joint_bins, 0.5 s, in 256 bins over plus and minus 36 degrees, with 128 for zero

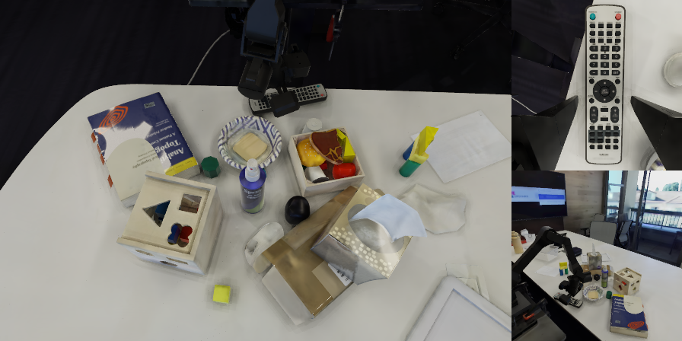R joints -17 139 63 -24 -14 -123, 300 -48 24, -8 27 -96, 97 26 0, 71. Camera 848 -110 693, -45 0 -89, -1 100 0

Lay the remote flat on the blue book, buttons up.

128 128 128 128 127 127 0
